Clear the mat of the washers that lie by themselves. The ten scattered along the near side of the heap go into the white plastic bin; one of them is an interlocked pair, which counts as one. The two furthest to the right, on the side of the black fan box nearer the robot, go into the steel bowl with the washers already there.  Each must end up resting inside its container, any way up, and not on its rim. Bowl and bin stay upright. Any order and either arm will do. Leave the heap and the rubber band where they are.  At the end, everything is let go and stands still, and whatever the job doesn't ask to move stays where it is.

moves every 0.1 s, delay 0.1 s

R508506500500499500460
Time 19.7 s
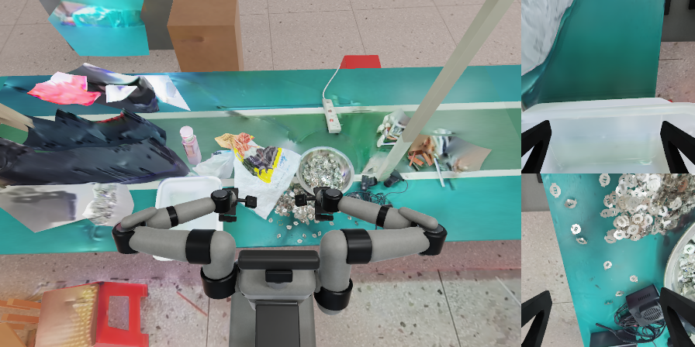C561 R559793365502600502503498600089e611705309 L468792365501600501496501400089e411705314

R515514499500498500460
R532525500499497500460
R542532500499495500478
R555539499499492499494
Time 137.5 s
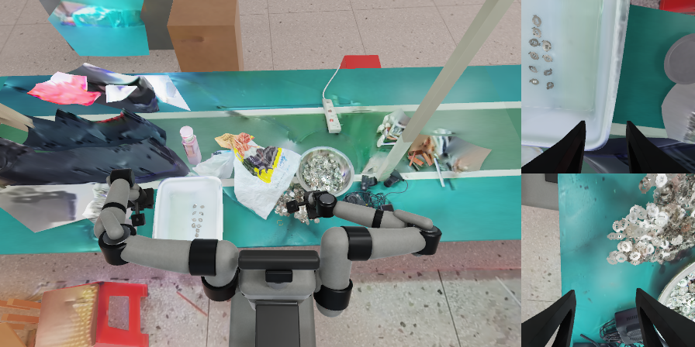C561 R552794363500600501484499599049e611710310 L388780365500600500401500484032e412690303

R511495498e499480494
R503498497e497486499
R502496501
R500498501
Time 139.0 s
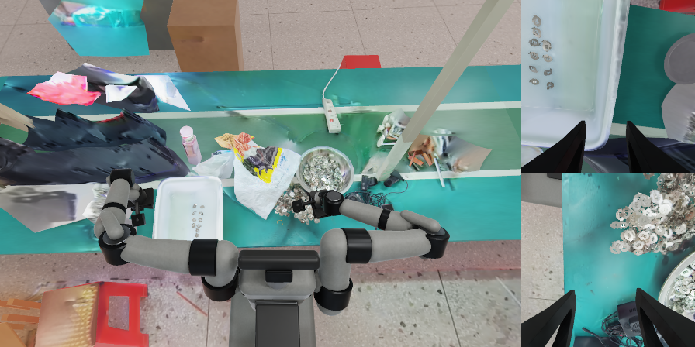C561 R555793363500600500484500599049e612705308 L388780365500600500401500484032e412690303

hold
hold
hold
hold
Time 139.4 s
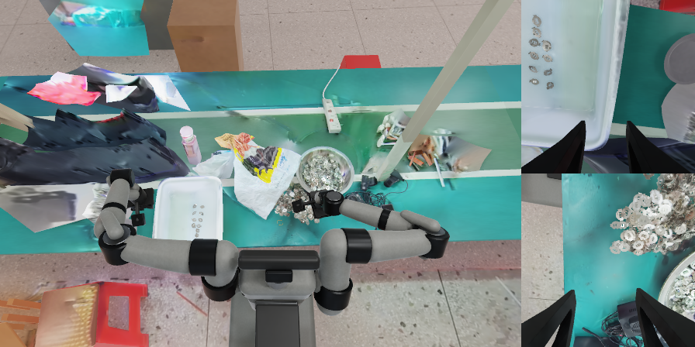C561 R555793363500600500484500599049e612705308 L388780365500600500401500484032e412690303

done
